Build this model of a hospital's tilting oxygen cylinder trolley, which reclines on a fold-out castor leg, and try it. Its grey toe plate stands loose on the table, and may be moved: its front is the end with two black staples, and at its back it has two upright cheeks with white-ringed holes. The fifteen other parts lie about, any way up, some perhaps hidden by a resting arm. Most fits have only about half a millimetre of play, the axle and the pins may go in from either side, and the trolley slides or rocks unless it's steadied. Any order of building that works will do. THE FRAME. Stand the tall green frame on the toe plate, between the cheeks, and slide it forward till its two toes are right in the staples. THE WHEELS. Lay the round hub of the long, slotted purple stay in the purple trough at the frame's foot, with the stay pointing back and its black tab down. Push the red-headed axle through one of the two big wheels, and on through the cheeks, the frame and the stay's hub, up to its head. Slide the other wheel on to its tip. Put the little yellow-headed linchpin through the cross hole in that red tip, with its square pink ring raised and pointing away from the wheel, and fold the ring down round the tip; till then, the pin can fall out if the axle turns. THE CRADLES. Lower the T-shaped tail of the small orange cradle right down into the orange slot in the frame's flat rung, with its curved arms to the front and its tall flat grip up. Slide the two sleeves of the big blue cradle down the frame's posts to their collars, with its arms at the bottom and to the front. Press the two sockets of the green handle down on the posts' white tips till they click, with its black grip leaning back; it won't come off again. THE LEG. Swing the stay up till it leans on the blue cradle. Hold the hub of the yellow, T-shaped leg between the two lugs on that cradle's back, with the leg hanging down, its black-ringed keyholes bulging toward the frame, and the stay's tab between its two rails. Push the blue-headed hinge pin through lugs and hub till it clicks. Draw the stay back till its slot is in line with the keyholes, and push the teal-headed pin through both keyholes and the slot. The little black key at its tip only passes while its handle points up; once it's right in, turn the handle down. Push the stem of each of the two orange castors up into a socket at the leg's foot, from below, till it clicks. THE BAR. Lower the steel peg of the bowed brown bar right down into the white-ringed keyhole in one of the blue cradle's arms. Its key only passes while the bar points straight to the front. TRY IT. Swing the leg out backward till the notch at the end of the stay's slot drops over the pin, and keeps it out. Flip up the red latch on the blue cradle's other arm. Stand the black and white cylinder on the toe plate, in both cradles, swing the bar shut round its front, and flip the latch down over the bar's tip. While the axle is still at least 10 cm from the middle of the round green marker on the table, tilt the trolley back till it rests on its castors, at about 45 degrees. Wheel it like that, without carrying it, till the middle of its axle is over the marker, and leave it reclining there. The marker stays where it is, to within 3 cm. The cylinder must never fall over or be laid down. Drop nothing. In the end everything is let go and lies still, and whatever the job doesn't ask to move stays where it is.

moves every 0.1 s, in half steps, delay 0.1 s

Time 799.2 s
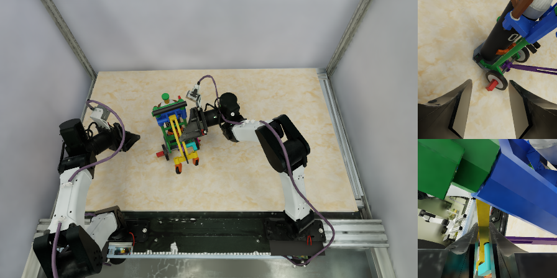C561 R464688359406495467478583550012 L425690367559533573580465451049

L491452519516544499500
L491464517512538498500
L502476502509532497500
L504476499509530495500
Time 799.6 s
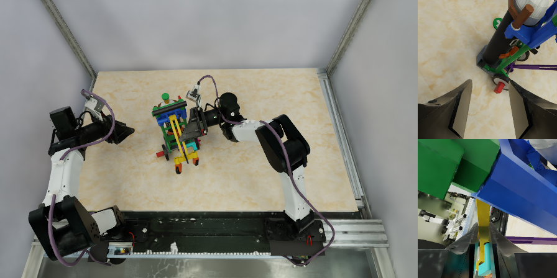C561 R464688359406495467478583550012 L421686373567532566574469440049

L504474499509526493500
L500474502507524493500
L500476502507522493500
L502474502507522493500
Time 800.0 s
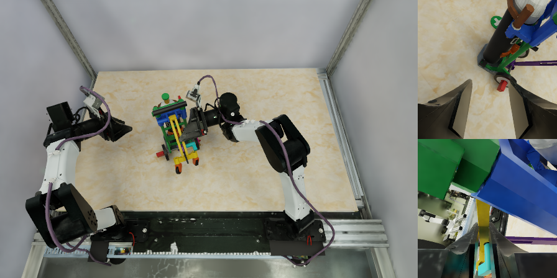C561 R464688359406495467478583550012 L419686374571533563571470436049

L502474500508520491500
L504474499508518491500
L507476495506516489500
L509476493506514489500
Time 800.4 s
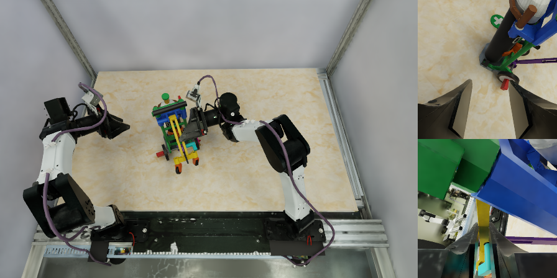C561 R464688359406495467478583550012 L417685376573533560568471433049

L512476492506512489500
L511476494508512489500
L511474494508510489500
L511474496508510489500
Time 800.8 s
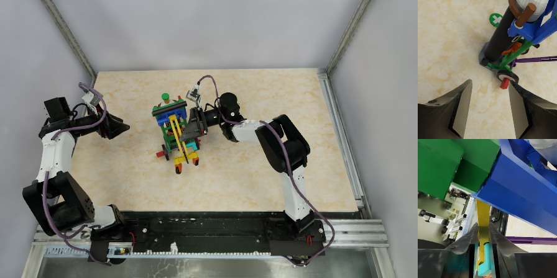C561 R464688359406495467478583550012 L418685375574533559567470432049

L509476495506510489500
L509480495506508491500
L509488495503506492500
L507496495
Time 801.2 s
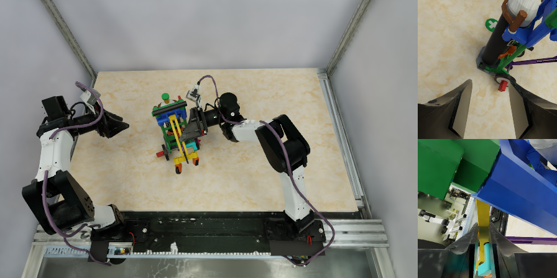C561 R464688359406495467478583550012 L418682375577529557564470429050

L505500497
hold
L500504498
L500504500
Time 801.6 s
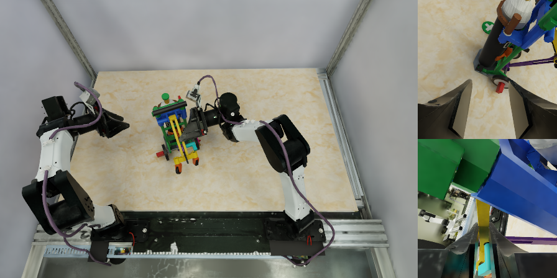C561 R464688359406495467478583550012 L419682375578527556562470428050

L500504500
L500504500
L500504500
L500504500
L500504500
L500504500
R501504496502500500490 L500504500
R501508492506500503490 L500504500
R504510488510500504490
R505512485512500504490
R508516477517500507490
R511522469523500508490
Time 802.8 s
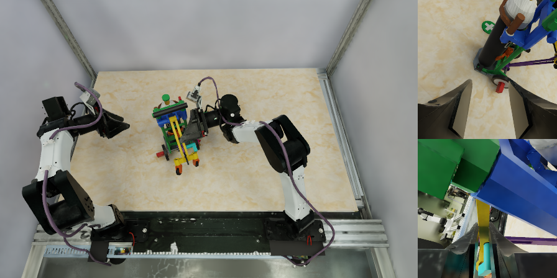C561 R465688358406494467476581554012 L419682375578527556562469428050

R514526464529502511490
R513528462533502512490
R512530464535502512490
R512532465535502512490
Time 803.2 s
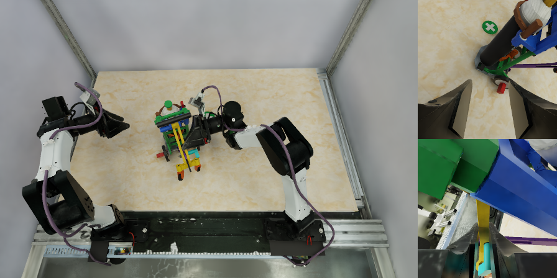C561 R467691351406493466471572564012 L419682375578527557563469428050

R512532467535502512490
R511532469535502512490
R511534471535502512490
R509532471533502512490
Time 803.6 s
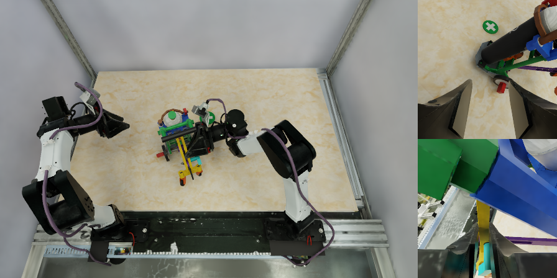C561 R469695346407493464467557575012 L419682375578528557563469429050

R509532473531504511490
R511526473531504511490
R510526475531504511490
R510524479529502511490
